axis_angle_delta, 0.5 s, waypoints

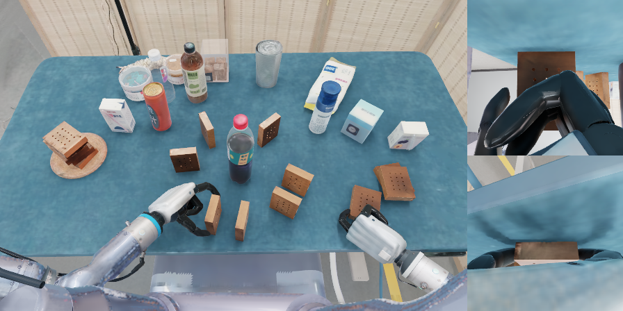R 274 -305 15, 67 -22 -71, 32 95 0, 65, tips -13 88 125, -24 141 140, -27 79 86, -39 82 70, -56 79 65. L 255 66 50, -16 -86 -49, 98 -18 0, 86, tips 13 80 130, 27 154 139, 30 80 88, 41 82 68, 57 79 64. Camera -3 -5 712, 54 3 -84, 3 -100 -2

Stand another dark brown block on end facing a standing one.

right position: 2.3 2.6 5.2; rotation: 0.67 0.58 -0.46 5.1; gripper: 2.0
left position: 1.1 5.2 2.1; rotation: 0.72 0.26 0.65 8.6; gripper: 9.1; thumb: 0.0 0.0 0.0; index: 0.0 0.0 0.0
